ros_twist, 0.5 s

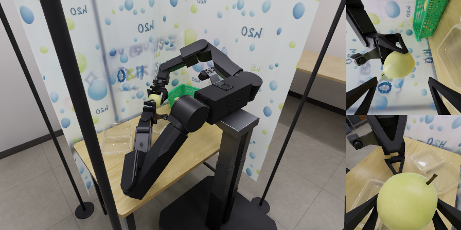R 416 82 217, -40 70 -59, 86 50 0, 78. L 367 134 219, 67 -74 -4, -4 3 -100, 92. Camera -484 703 864, 63 -53 -56, -65 -76 0

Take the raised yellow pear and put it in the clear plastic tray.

right_twist: {linear: {x: 0.000, y: 0.001, z: 0.001}, angular: {x: 0.00, y: 0.00, z: 0.00}}
right_gripper: {position: 0.071}
left_twist: {linear: {x: 0.030, y: -0.034, z: 0.009}, angular: {x: 0.01, y: -0.01, z: 0.00}}
left_gripper: {position: 0.097}
